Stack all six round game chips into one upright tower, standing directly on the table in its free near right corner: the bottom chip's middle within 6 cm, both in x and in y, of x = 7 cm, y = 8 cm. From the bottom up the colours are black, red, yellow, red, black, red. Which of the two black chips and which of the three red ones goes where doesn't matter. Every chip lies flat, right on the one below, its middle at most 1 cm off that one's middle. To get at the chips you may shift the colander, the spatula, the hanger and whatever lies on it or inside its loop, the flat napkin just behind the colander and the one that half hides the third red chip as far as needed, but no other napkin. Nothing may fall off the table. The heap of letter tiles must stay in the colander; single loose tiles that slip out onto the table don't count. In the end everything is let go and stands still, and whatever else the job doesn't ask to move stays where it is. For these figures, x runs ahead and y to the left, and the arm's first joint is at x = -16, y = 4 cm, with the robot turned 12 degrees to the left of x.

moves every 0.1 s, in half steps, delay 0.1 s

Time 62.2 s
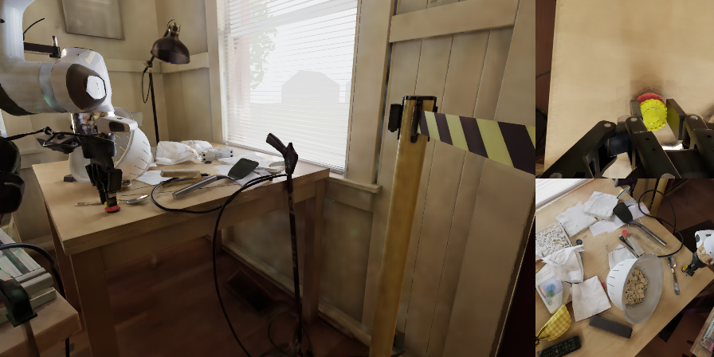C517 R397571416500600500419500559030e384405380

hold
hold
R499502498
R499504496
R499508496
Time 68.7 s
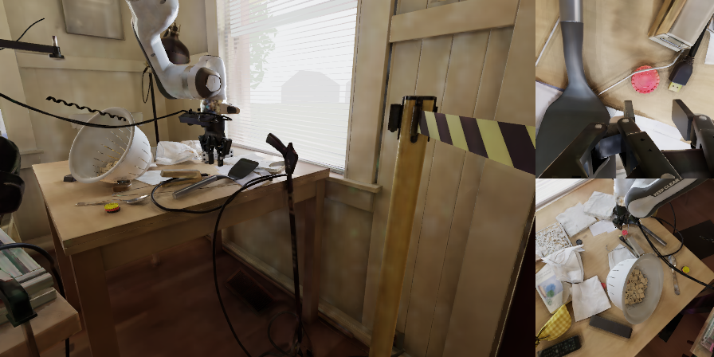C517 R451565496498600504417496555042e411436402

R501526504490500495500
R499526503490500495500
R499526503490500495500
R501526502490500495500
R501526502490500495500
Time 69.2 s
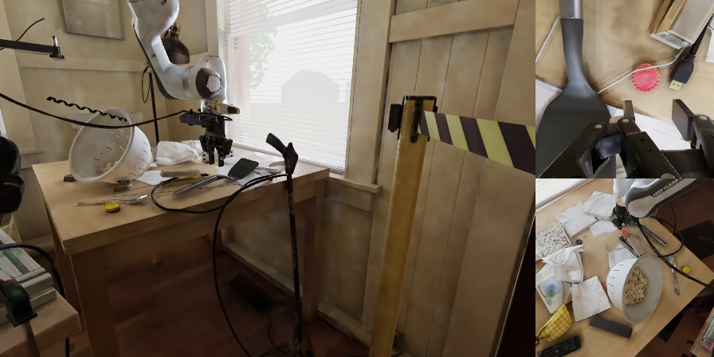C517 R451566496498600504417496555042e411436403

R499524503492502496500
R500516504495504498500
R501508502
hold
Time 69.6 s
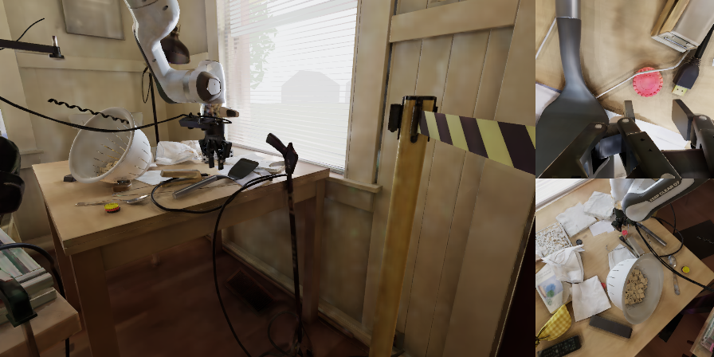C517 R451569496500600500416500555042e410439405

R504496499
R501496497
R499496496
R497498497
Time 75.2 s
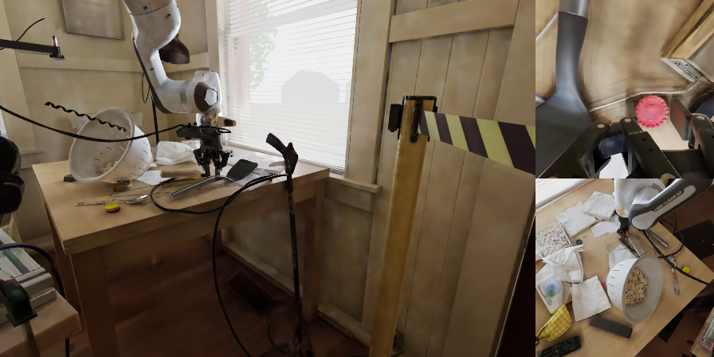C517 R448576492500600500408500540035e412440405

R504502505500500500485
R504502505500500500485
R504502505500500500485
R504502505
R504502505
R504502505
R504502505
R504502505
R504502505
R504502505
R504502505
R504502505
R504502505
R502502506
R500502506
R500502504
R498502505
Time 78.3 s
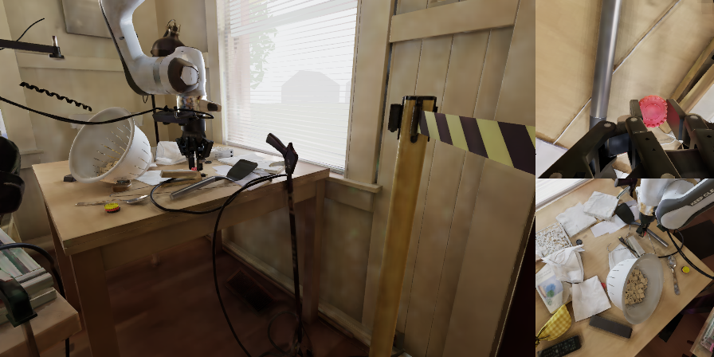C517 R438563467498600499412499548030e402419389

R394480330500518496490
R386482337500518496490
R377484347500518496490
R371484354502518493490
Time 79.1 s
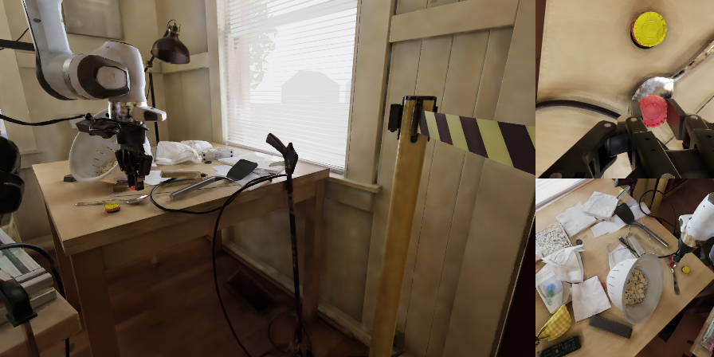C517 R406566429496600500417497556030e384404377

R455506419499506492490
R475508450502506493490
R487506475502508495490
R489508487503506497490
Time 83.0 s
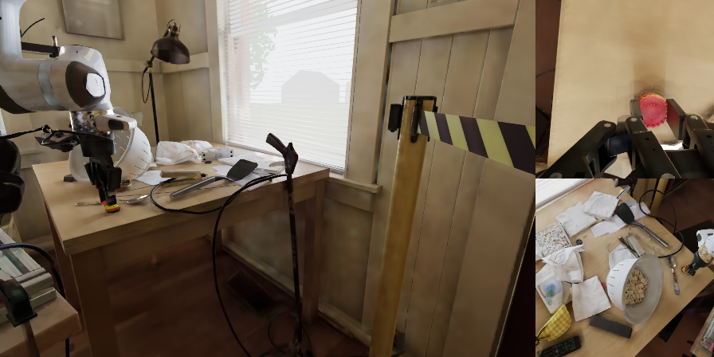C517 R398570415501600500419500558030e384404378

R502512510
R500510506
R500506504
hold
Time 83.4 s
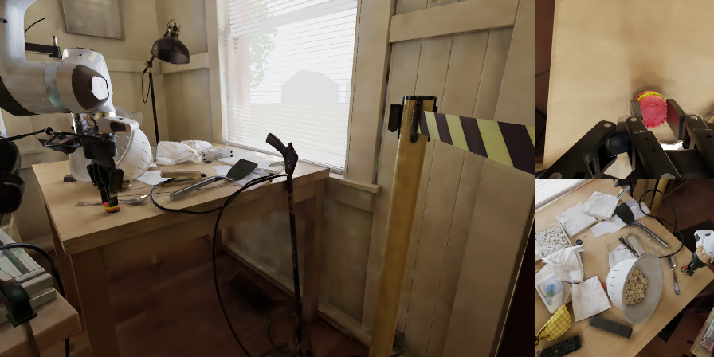C517 R398571417500600500419500559030e385405380

hold
hold
hold
R499498498500500500524
R499498498500500500524
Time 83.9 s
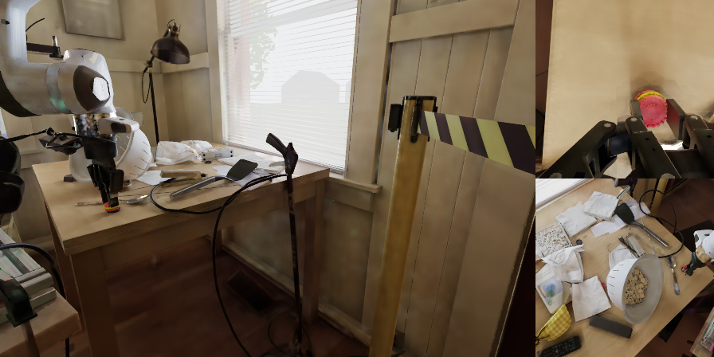C517 R398572417500600500419500559030e386406380

R499498498500500500524
R499498498500500500514
R499498498500500500505
hold
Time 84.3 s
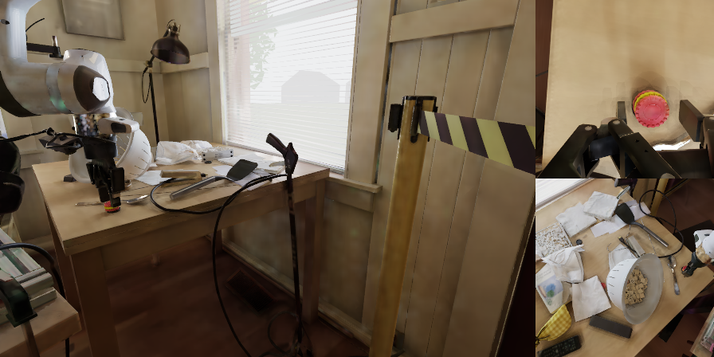C517 R398572417500600500419500559054e386406380

hold
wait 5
R502482499
R505466502
R523450517500500496500
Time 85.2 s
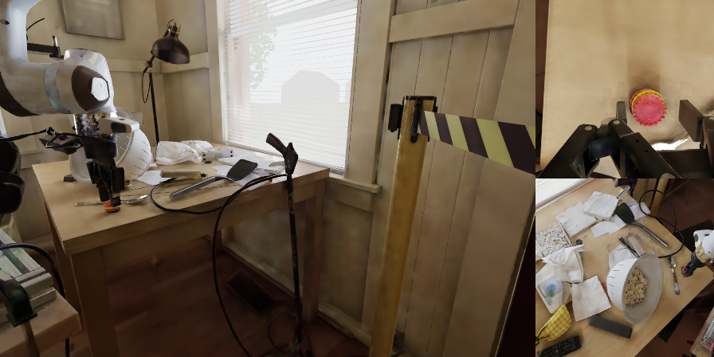C517 R397571418499600501420498560054e385405379

R545438524499500492500
R579444545498502490500
R600456568498502490500
R617470591501502491500
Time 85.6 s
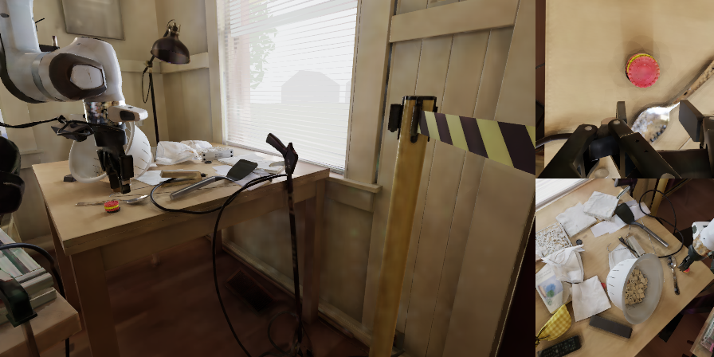C517 R404564425501600504422499562054e380402375

R625482607502504495500
R620494622501506497500
R613504631502506499500
R593508647500508500500
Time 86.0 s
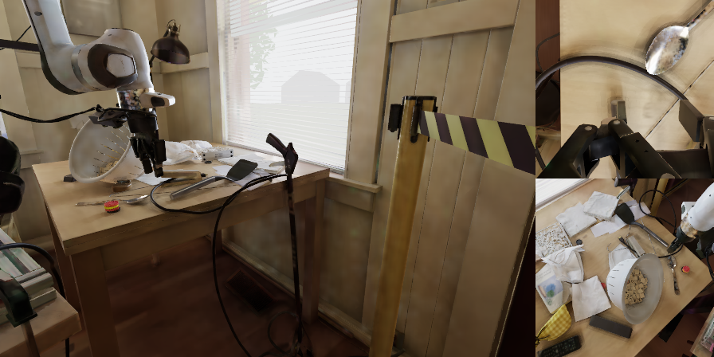C517 R422558439507600507424501564054e383403376

R577510657500508500500
R564510666499508498500
R557510671499508496500
R549510672499510496500
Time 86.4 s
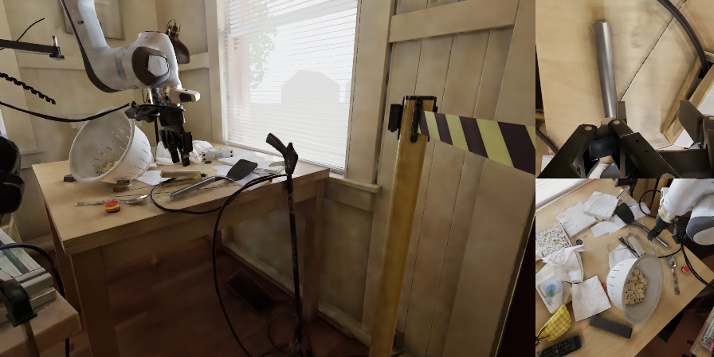C517 R433555461509599510426499567054e392409383

R547512672499510496500
R539516673500510494500
R532520674500510494500
R522526675499510492500
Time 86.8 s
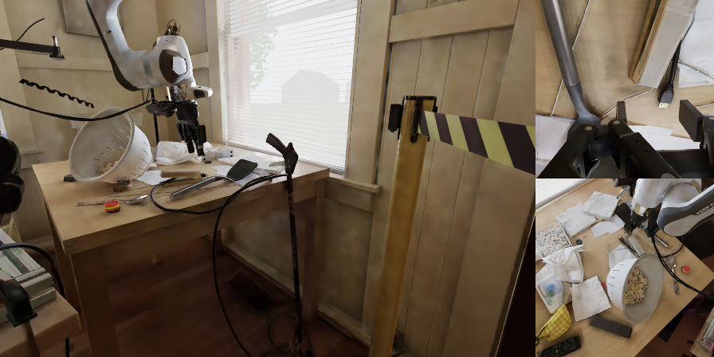C517 R438553486511599513429498571054e397417393

R516530675497510492500
R510532677497510492500
R507534679499510492500
R500538679498510490489
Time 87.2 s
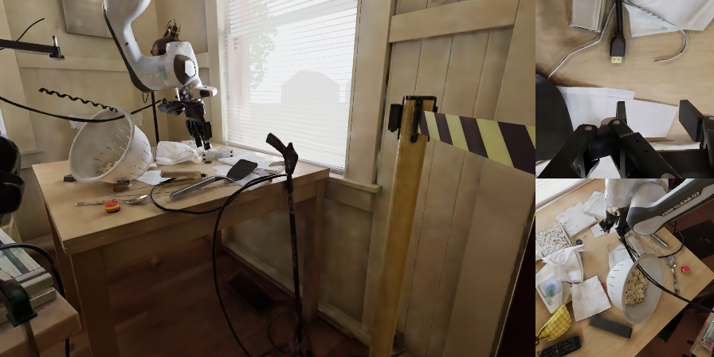C517 R438552510513598516433497574054e398427405

R493544677498510490489e470640620
R485552674498510488491
R477558673498512490500
R475572646499508492500
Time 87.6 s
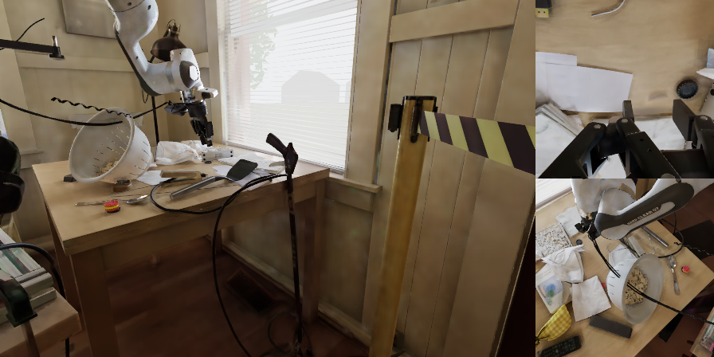C517 R436554534517597517436497576043e396442419

R481584620497506492500
R494582577496504495500
R504574545496504495500
R506556523496504495500
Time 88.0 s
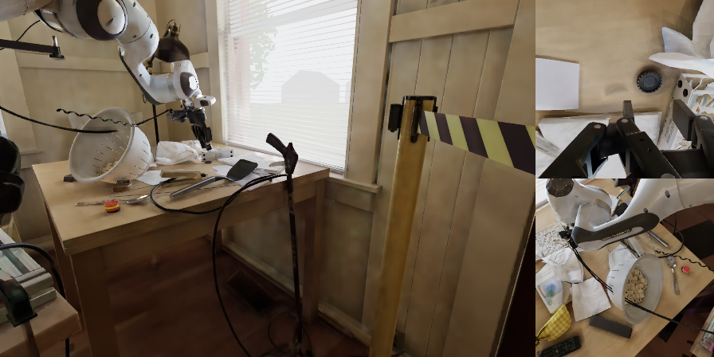C517 R432562550518597518437498578043e392460428

R502540512496502495500
R496528508494500496500
R491522505494500496500
R489520504494500496500
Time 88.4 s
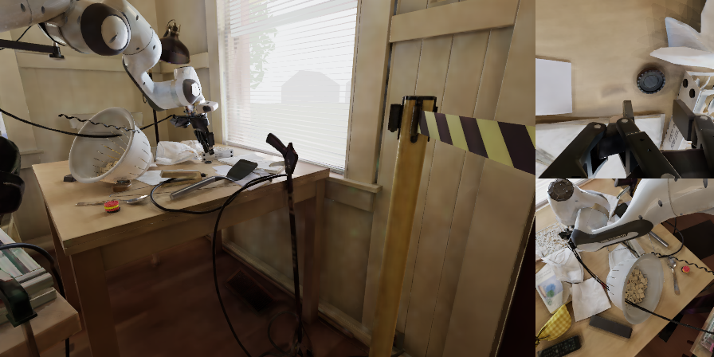C517 R434566552518597518439497579043e392466430

R487522500494498496500
R487522500492498496500
R487522499492498496500
R490520502494498496500
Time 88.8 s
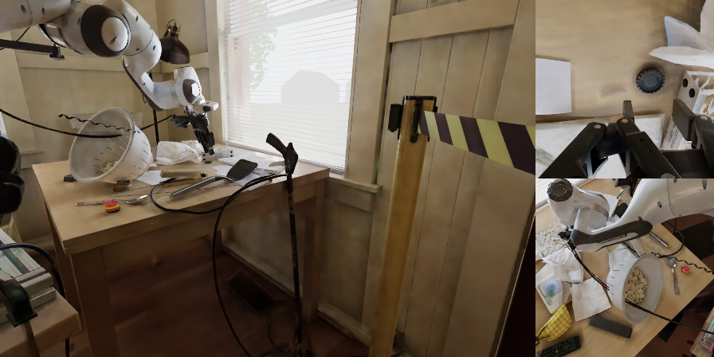C517 R434566552519597517439498579043e391467430

R492514503
R498506501
R504500499
R508496497
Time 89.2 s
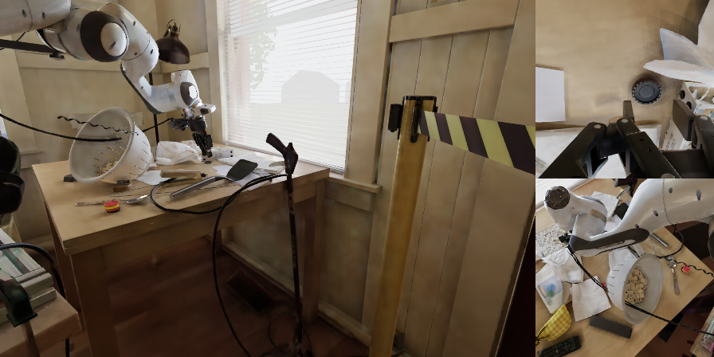C517 R432569552520597516438500578043e389470432

R506496498
hold
hold
hold
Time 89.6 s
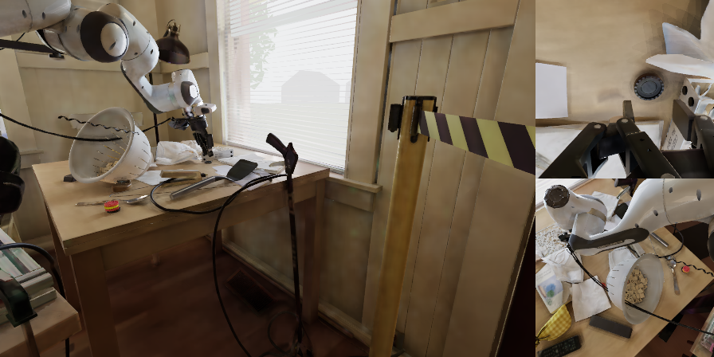C517 R433568552521597516438501579043e389470432

hold
hold
hold
hold
R497502497
R497502497
R497502497
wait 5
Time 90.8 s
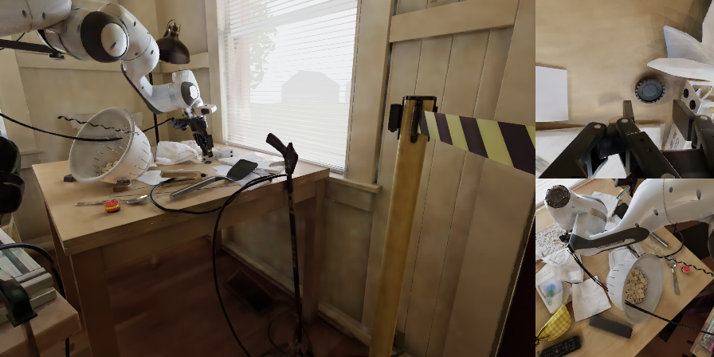C517 R433569552520597515438500579043e390470431

R500496500
R500504500
R500512500
R500524500
R501534502
R501536504
R505534507
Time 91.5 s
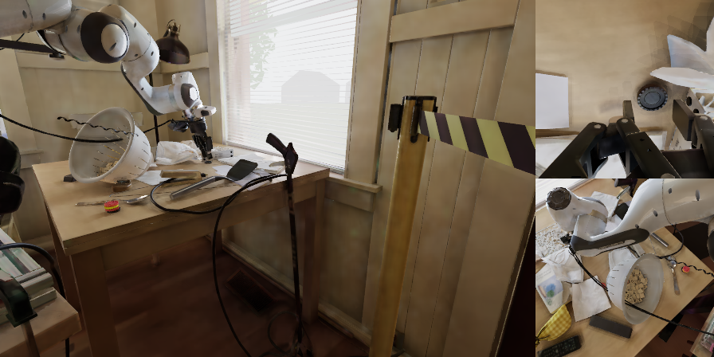C517 R432571551519597514438501578043e390471431

R506526511
R507520514
R510514515505500496500
R511510517505500496500
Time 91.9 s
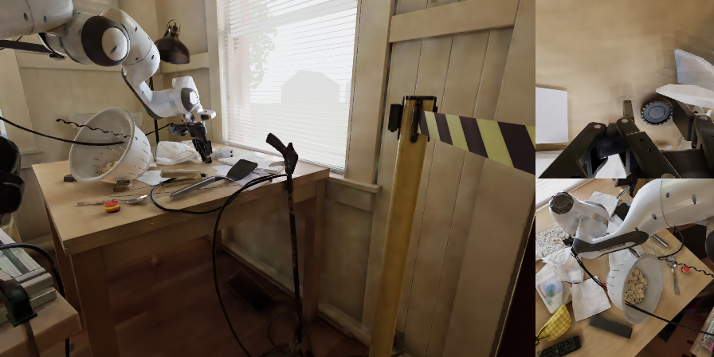C517 R431575550519597513438501578043e390472432

R511508517505500496500
R511506519505500496500
R511506517505500496500
R511506517505500496500
R508504516505500496500
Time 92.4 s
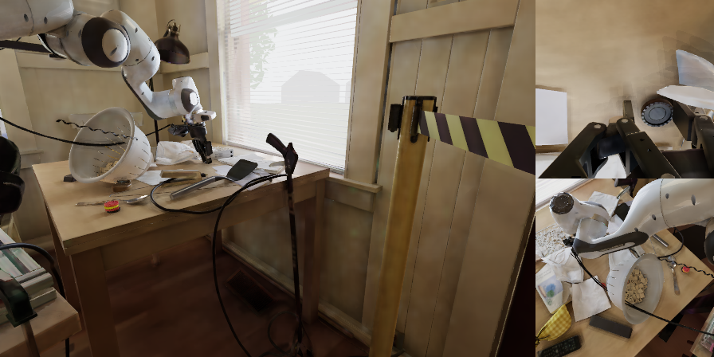C517 R432575550519597514438501578043e390473432

R507502514
R504498511
R502500506
hold
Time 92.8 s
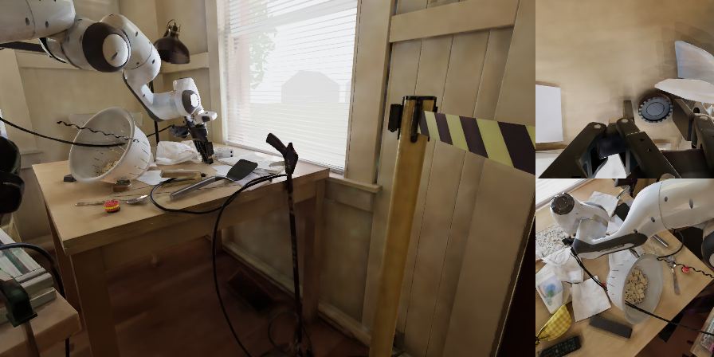C517 R433576552519597516438500578043e390476432

hold
hold
hold
hold
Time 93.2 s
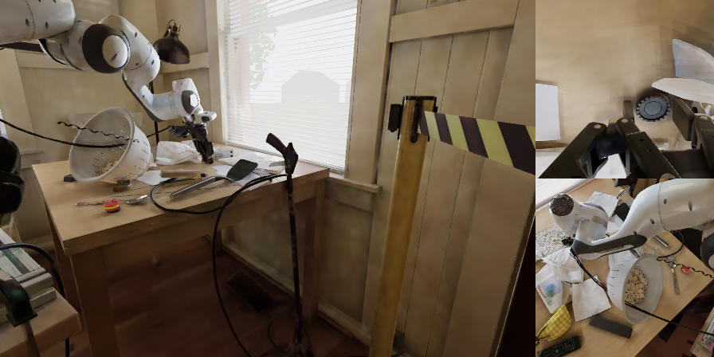C517 R433576552520597516438500578043e389476432

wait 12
R499500498500502500472
R499500498500502500472
R499500496498500501476
R498502494498500501485
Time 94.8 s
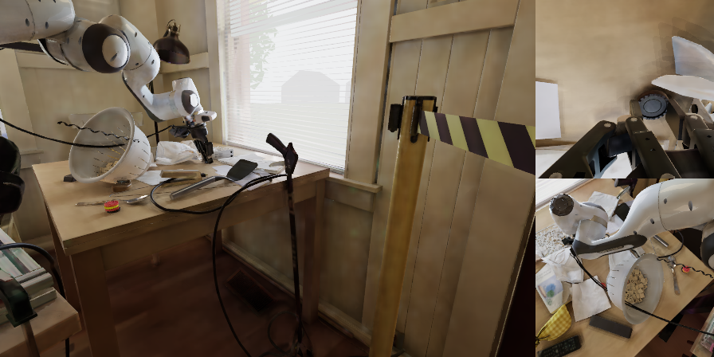C517 R433576553521596516438500579030e389476432

R498502494498500501485
R498502494498500501485
R498502494
R498502494
R498502494
R499502496
R499502496
hold
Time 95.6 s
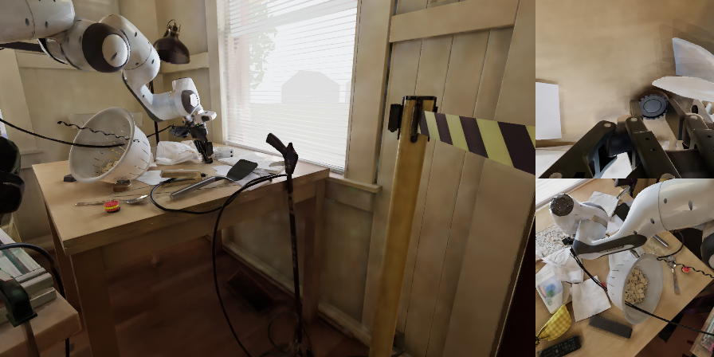C517 R433576552521597516438500579030e389475432

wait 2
R499476498498490501490
R499452498500480500490
R506416476500460500490
R512382457501444502490
R523386413503434503490
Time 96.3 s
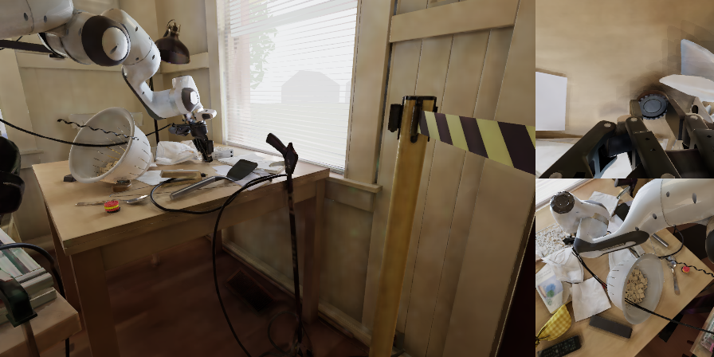C517 R433572551520597516431502572030e391469430

R530402374503428503490
R525432337501424502490
R503472307494420502490
R477504293492418503490
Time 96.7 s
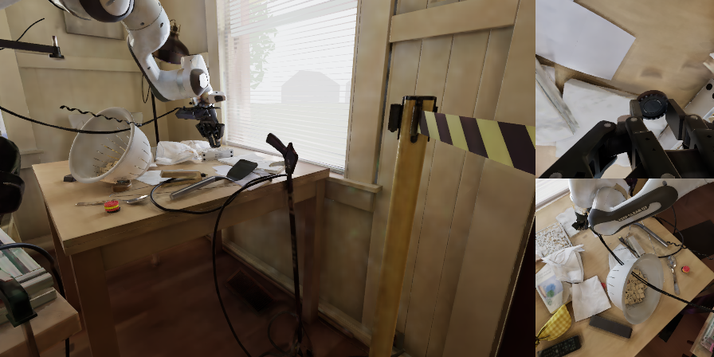C517 R444556538514596525412500547030e402449418

R464512298494418502490
R471494317503420501490
R487472332506422498490
R494462340509424497490e520422369
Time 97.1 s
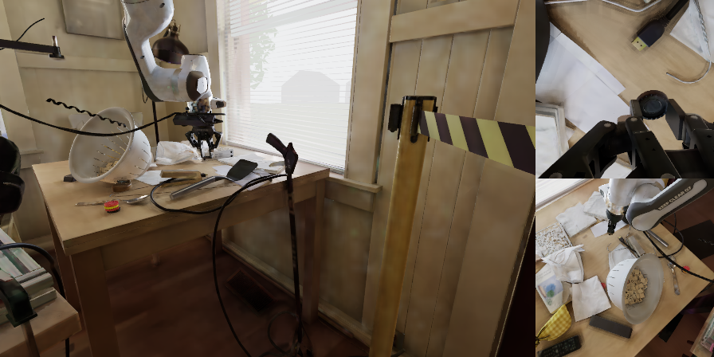C517 R440561507500598522400498509030e412435399

R497462348511424494490
R488466353511426496490
R482470359511426496490
R477472363511428496490
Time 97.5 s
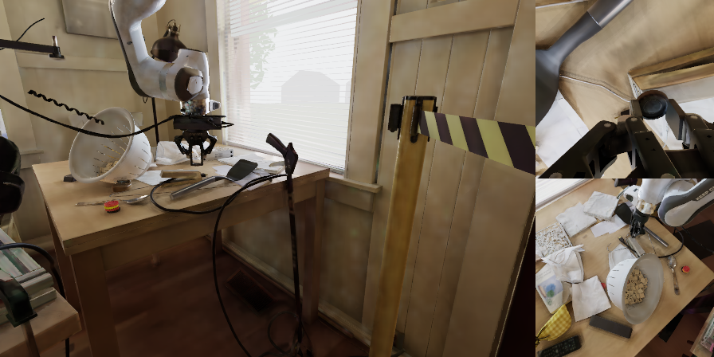C517 R436562480490598520404496471030e416426380

R477476368511428496490
R472476372513428495490
R471478374512428493490
R461476382510426492490
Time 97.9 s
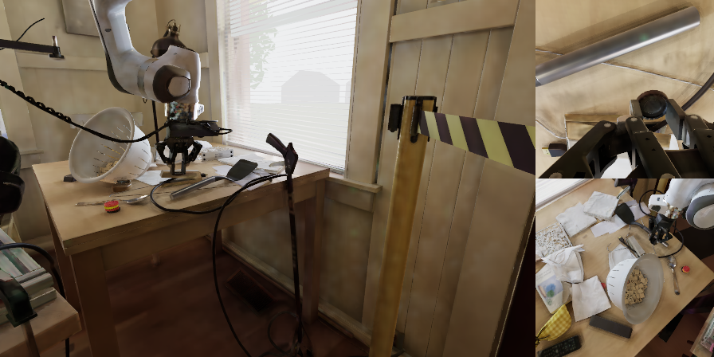C517 R427563456480597517421495439030e416421363

R450478388510426492490
R439476399507430491490
R433478405507434489490e433450450
R434480409507454489490
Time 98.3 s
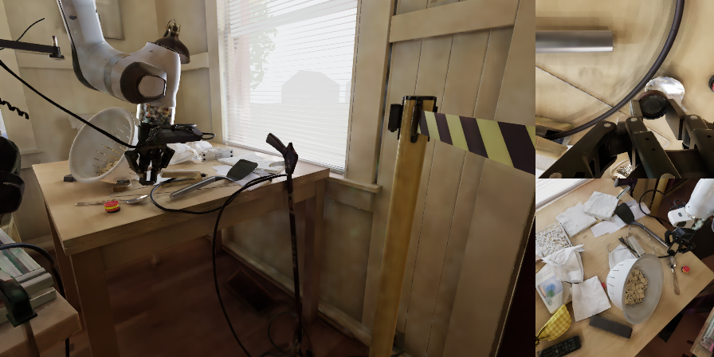C517 R412563435473596511447495415030e411417350

R439484410506474487490
R460494427507486485490
R481506447511494483490
R515506482511496483490
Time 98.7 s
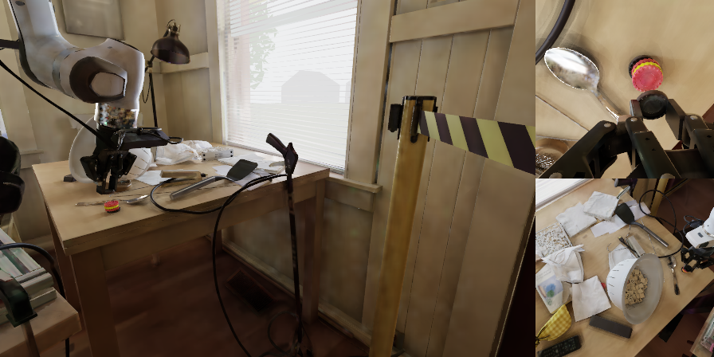C517 R393564417470595506460493409030e403411344

R543502512512496485490
R563500532512496485490
R569498543513496484490
R569498549514496486490
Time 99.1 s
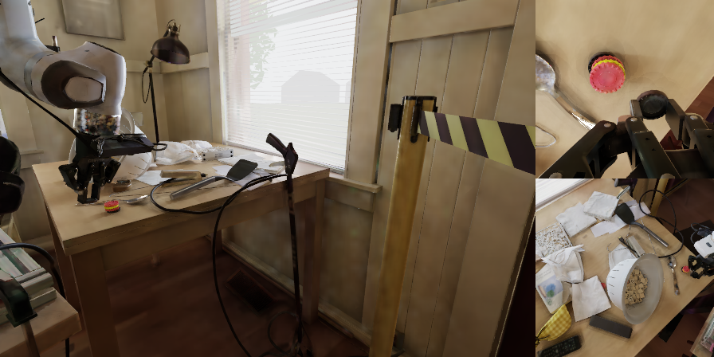C517 R388567411470595505460492409030e399409346

R569496549514496486490e516508509
R569496549514498486490e517510505
R570494551514498486490
R570492555512500487490
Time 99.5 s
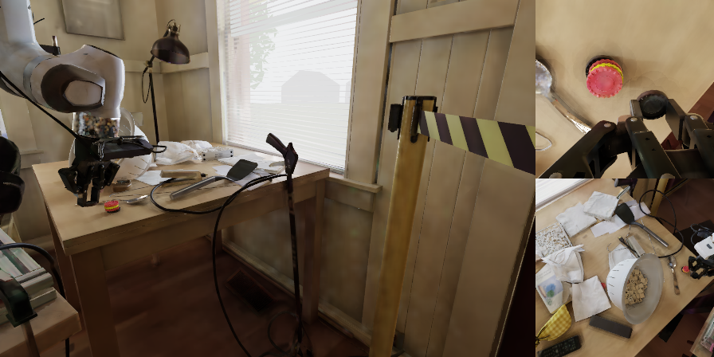C517 R388568410471596505462493408030e400409348

R566492557513502489490
R564490557513502489490
R564490557513502489490
R564488557513502489490
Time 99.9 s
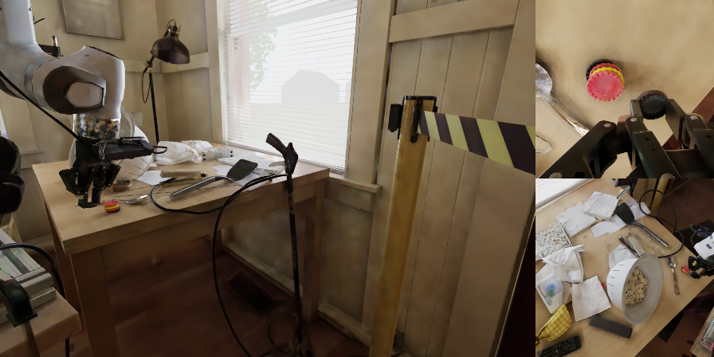C517 R389569410472596505462493408030e401410348

R564488557513502489490
R557490549512502491490
R540492534507502495490
R522496520
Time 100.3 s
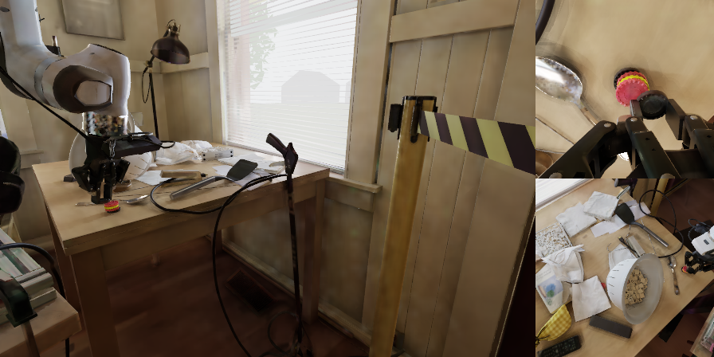C517 R395568415476597509461499408030e402410349

R507498508
hold
R496500495
R498502494
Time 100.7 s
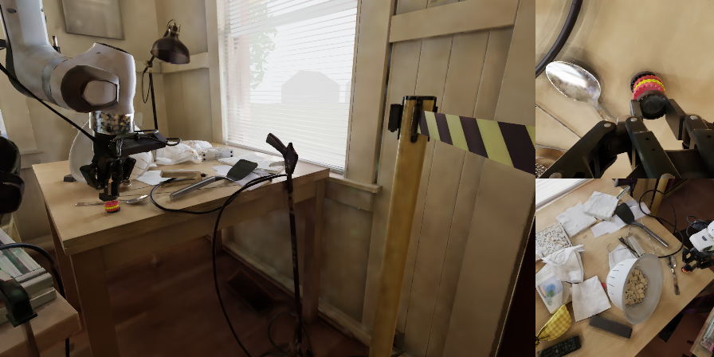C517 R397567418476596511461501408030e403411348

R498502494
R500502494
R498500494
R498500494
R498500494
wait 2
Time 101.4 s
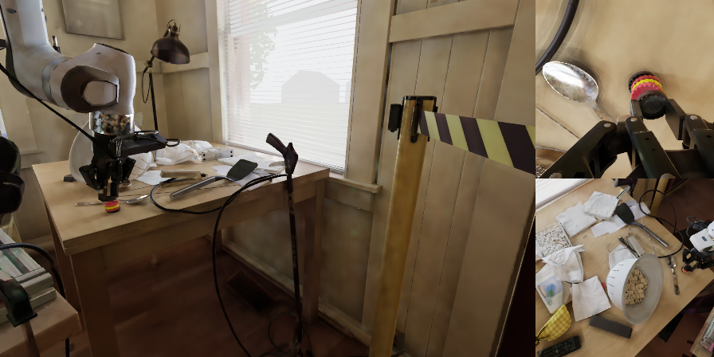C517 R397567417476596510461500408030e403411348

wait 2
R500502500
R501504502
R501506502
R501508504
R501508504
R502508506
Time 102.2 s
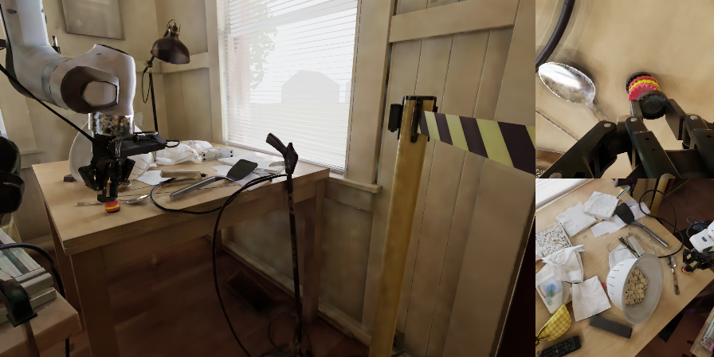C517 R396568417475596510461499408030e403411349

R505506509
R508506510
R508504510e513508500
R506504511e512508498
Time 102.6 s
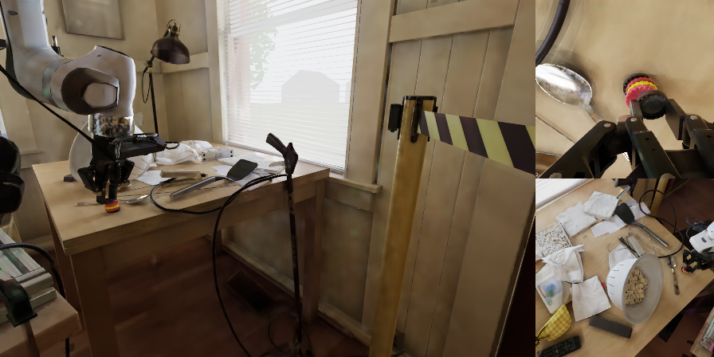C517 R396569416475597509461498408030e404411349

R504502511
R502502512
R502502512
R502500510
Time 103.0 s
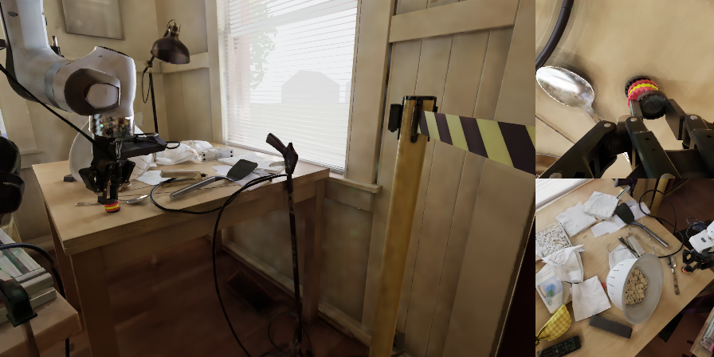C517 R397569416476597509461499408030e404412349

R500500506
hold
hold
hold
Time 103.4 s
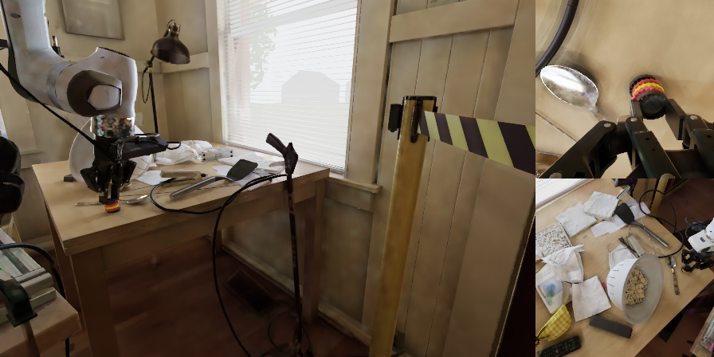C517 R397569417475596510461499408030e405412349

hold
hold
hold
hold
R499500498499500498524
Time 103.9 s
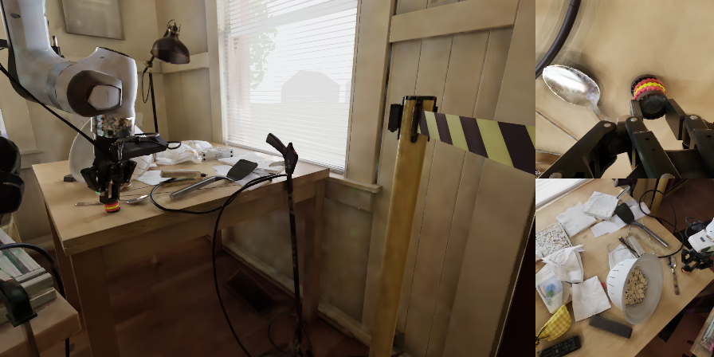C517 R397569418476596510461500408030e405412349

R499500498499500498524
R499500496499498498524
R499500496499498498514
R500500496499500498505
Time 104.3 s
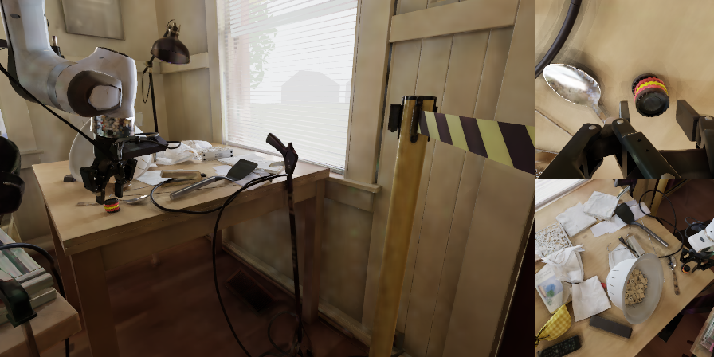C517 R397569418476596510461500408052e406412349

R500500496
R502500495
R502500495
hold
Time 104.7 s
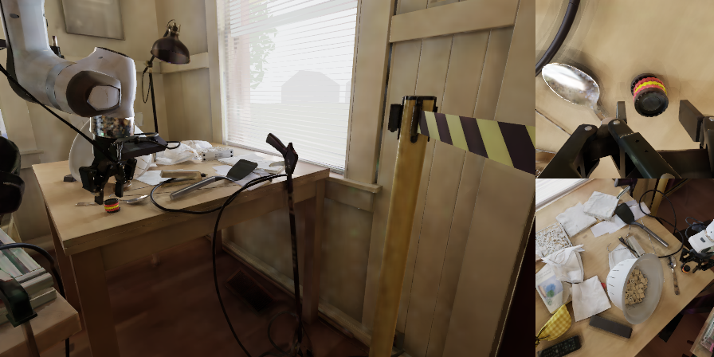C517 R397569418476597510461500408054e405412349

hold
hold
hold
R501484504498504501500
